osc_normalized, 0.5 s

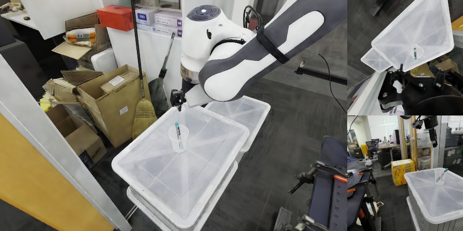R 646 -25 289, 18 -17 -97, 60 80 -3, 89. Camera 389 405 729, 45 -56 -70, -81 -58 -5

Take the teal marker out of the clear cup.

[0.178, 0.037, -0.257, -0.029, -0.071, -0.139, -1.00]
